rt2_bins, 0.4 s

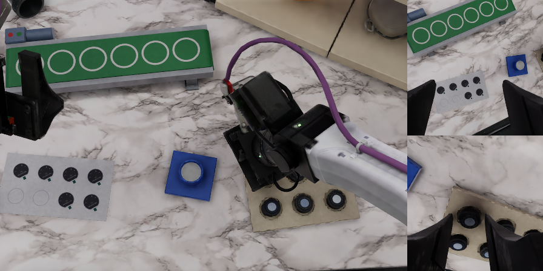R 277 -84 28, 27 17 -95, 52 -86 0, 44. L 298 242 258, 71 -32 -63, -29 -94 15, 86. Camera 23 18 853, 35 0 -94, 3 -100 1

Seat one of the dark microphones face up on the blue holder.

0 127 129 128 128 128 130 201 127 124 125 126 125 123 88
